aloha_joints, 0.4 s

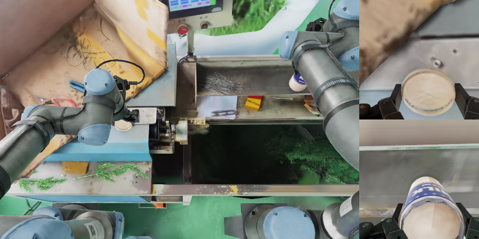R joints -94 -107 -102 -63 89 -5, 545 -506 45, -3 -1 -100, 0 -100 1, 67. L joints -94 -87 -134 -49 89 -4, 358 170 -2, 0 -1 -100, -1 -100 1, 68. Camera 13 -41 932, 36 1 -93, 0 -100 -1
[-1.637, -1.513, -2.347, -0.857, 1.562, -0.066, 0.77, -1.640, -1.866, -1.784, -1.097, 1.558, -0.082, 0.76]

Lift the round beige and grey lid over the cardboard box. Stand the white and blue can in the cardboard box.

[-1.635, -1.465, -2.315, -0.940, 1.562, -0.064, 0.50, -1.639, -1.838, -1.750, -1.158, 1.559, -0.082, 0.50]
